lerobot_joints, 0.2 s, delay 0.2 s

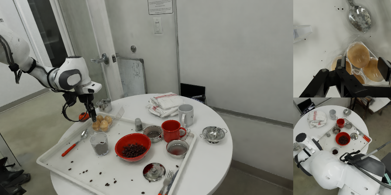R joints 37 53 -20 -91 26 139 29, 644 233 97, -1 1 -100, 41 91 0, 54. Camera 154 -534 620, 70 54 -46, 55 -82 -13
{"j1.pos": 37.3, "j2.pos": 52.5, "j3.pos": -20.4, "j4.pos": -90.6, "j5.pos": 25.6, "j6.pos": 139.1, "j7.pos": 29.5, "grip.pos": 63}

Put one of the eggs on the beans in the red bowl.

{"j1.pos": 36.2, "j2.pos": 57.1, "j3.pos": -19.4, "j4.pos": -87.0, "j5.pos": 25.8, "j6.pos": 140.6, "j7.pos": 29.6, "grip.pos": 63}
